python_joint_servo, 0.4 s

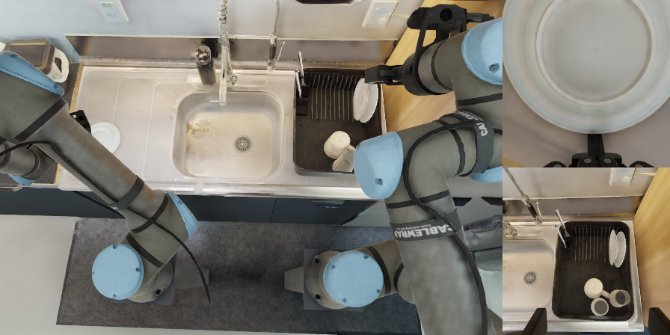R joints -73 -55 -112 -77 84 16, 380 -315 598, 46 1 -89, 0 -100 -1, 88. L joints -39 -138 -113 -16 96 -250, 435 619 13, -4 7 -100, -86 -52 0, 0. Camera -13 -42 1204, 31 2 -95, 3 -100 -1
right.servo_j([-1.265, -0.967, -1.951, -1.352, 1.465, 0.276])
right.gripper.move(0.088)
left.servo_j([-0.681, -2.402, -1.979, -0.280, 1.673, -4.369])
left.gripper.move(0.000)

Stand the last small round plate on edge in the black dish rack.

left.servo_j([-0.691, -2.402, -1.980, -0.279, 1.673, -4.369])
